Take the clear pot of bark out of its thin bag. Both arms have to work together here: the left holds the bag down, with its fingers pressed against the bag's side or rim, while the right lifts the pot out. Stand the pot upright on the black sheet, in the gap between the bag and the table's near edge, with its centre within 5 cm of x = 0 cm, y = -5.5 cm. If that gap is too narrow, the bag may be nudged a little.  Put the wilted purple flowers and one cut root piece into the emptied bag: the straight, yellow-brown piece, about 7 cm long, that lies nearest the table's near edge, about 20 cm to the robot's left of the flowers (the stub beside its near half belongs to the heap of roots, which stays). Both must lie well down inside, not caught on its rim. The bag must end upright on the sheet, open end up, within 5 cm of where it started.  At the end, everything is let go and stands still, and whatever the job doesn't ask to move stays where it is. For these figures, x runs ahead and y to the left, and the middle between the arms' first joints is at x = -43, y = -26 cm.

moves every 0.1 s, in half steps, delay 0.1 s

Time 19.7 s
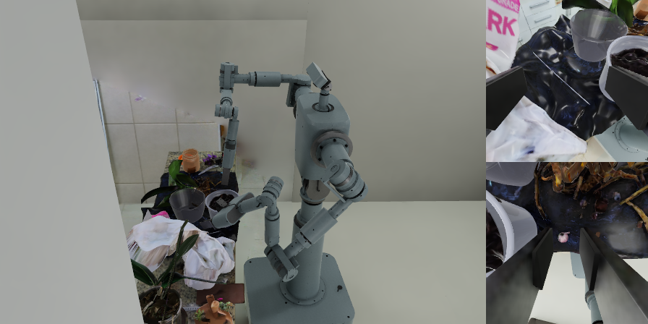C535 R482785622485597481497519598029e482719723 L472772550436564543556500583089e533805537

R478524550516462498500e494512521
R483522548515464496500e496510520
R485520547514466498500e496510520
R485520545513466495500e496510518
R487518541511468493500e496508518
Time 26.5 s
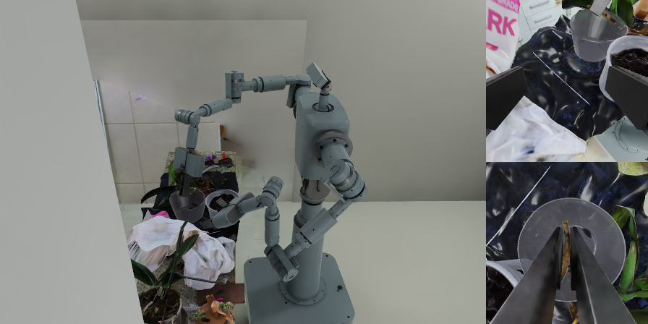C535 R442779591483592464430514570007e492719698 L472772550436564543556500583089e533805537

hold
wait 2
R502512498
R502522496
R503526494
R501526494
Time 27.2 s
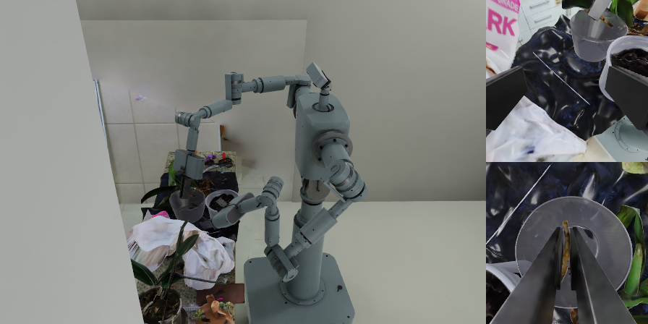C535 R442781590483591463430514570007e492720697 L472772550436564543556500583089e533805537

R502526496
R502526496
R500528498
R500528500
R500526500
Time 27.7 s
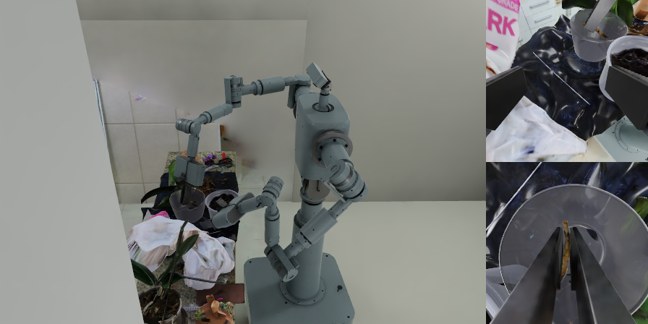C535 R442789589483591463430514569007e492724697 L472772550436564543556500583089e533805537

R502526500e495526506
R502526500e495528508
R502526500
R500524500
R500522500
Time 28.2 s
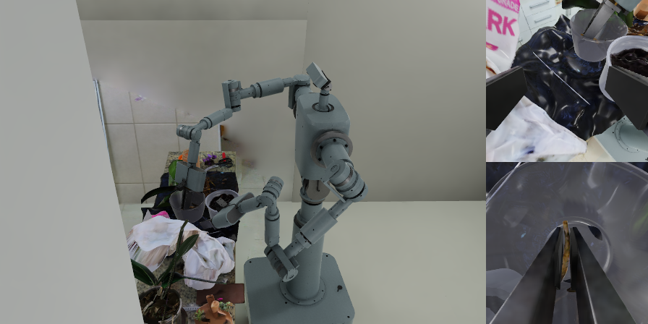C535 R442795589483591463430514569007e491730697 L472772550436564543556500583089e533805537

R502516500
R500512500
R500506500498500500523
R500502500498500500523
R500500500500500500511
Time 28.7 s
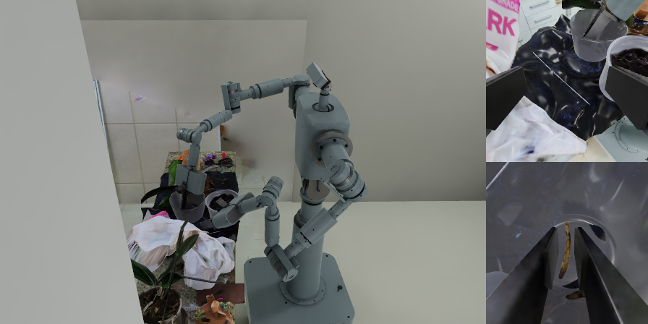C535 R442799589483591463430515569023e491732698 L472772550436564543556500583089e533805537

hold
hold
hold
R500488500
R500478500
R500476500
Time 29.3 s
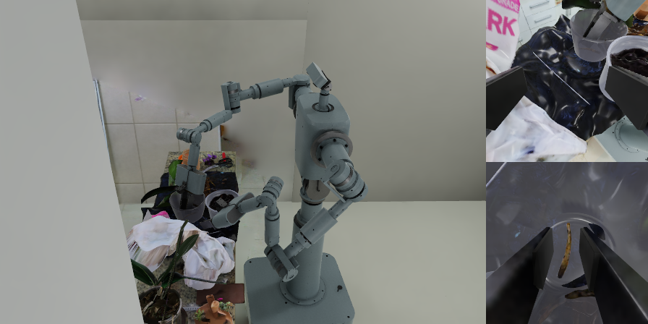C535 R442798589483591463430515569029e491731698 L472772550436564543556500583089e533805537

R500472500
R500472500
R498472500498500502500
R500472498498500504540
R500472500498500504540
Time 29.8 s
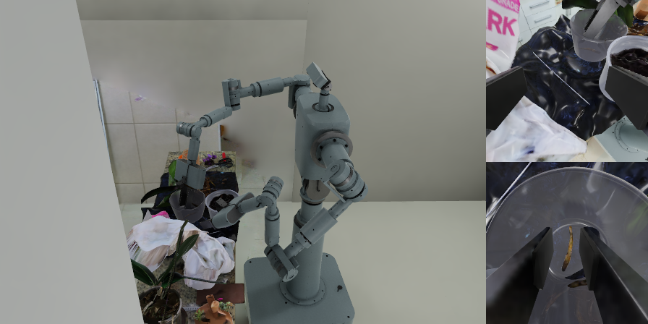C535 R442791589482591462429515569037e491728698 L472772550436564543556500583089e533805537

R498474500498500502529
R498474500498500502509e497500506
R500472500498500504500e495500508
R502474498
R500474500498500504500
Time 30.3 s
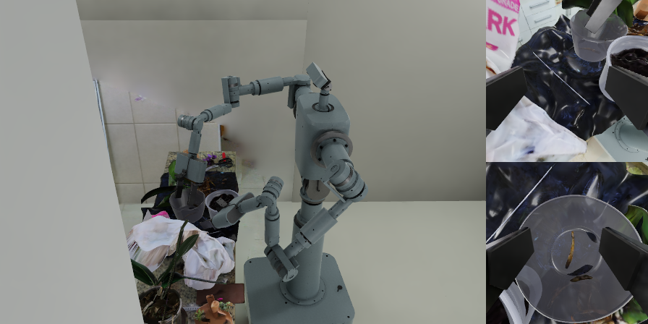C535 R442784589480590460429515569075e490726700 L472772550436564543556500583089e533805537

R498472500
R500484500
R500496500
hold
hold
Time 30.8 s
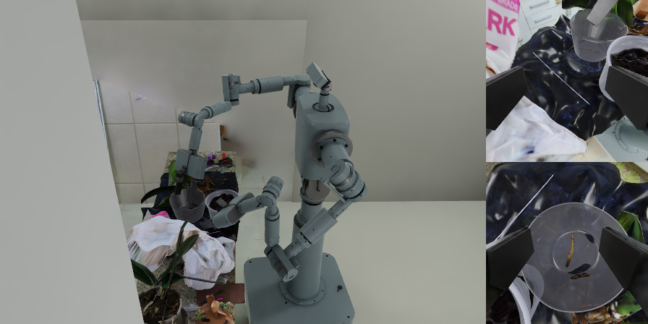C535 R442780589478589460429514569075e489724701 L472772550436564543556500583089e533805537

R497496508e495500511
R489486531498500500500e484496536
R479474562e470492569
R473464596498500498500e465488599
R470460625496500498500e464484627
R479458651498498498500e469482650
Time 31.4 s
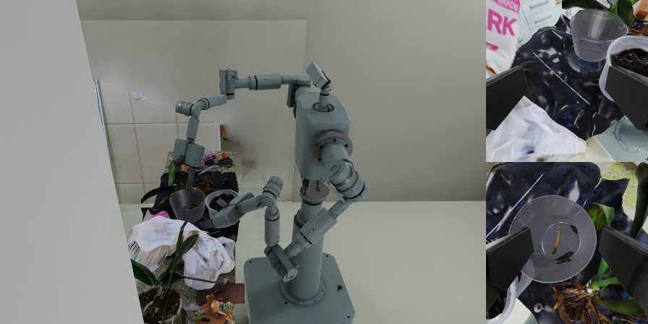C535 R439773604480588457429517568075e484722719 L472772550436564543556500583089e533805537

R491460670500498496500e482482663
R506464680500498496500e497482671
R526472686502498496500e513484674
R544482680504498496500e528488666
R556490665505498494500e540490651
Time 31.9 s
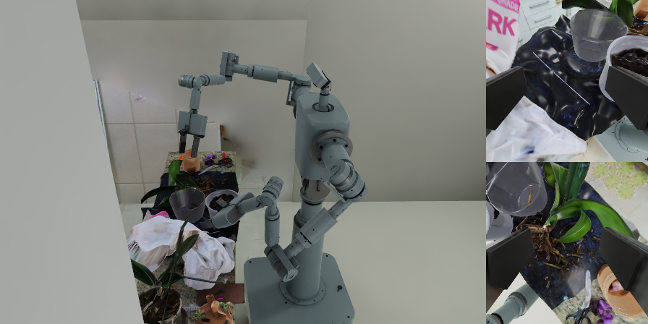C535 R441765645484589458427519566075e481718758 L472772550436564543556500583089e533805537

R560496646505496494500e548494632
R555500621504498496500e546496608
R547502586502500496500e538498579
R527502551e525500545
R508500521e510500517
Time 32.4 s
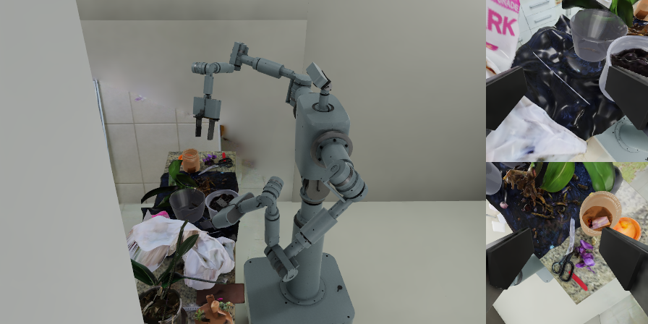C535 R457764681490592461426519564075e492716790 L472772550436564543556500583089e533805537

R502500504
hold
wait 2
R499560528502498500500e513528530
R513670582500494500500e547580586
R532690594500494496500e562586597
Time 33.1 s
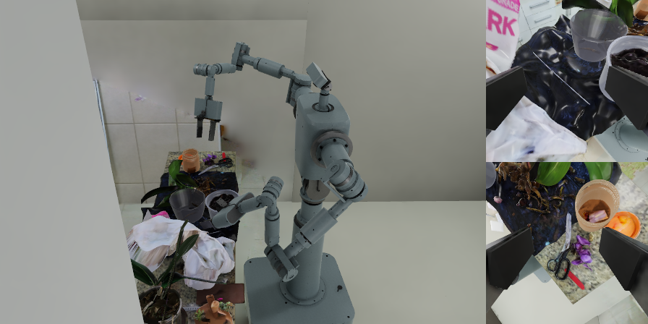C535 R457767684489591461425519564075e494718794 L472772550436564543556500583089e533805537

R524600555e535542548
R507520513
hold
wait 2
R498508496
R497516490
